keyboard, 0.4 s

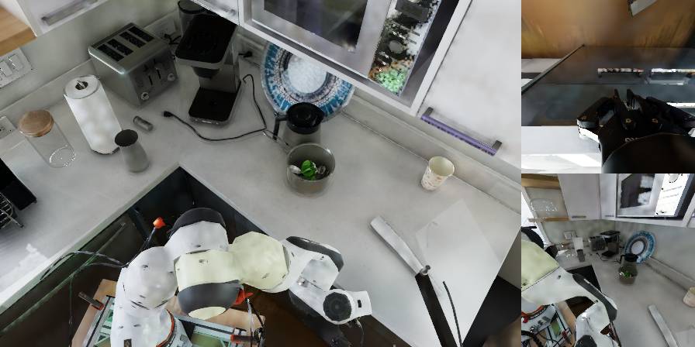R 258 1268 339, 21 94 25, -76 0 65, 25. Camera 1176, 0 82 57, 100 0 0

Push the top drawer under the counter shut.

> a24 r16 s27 z40
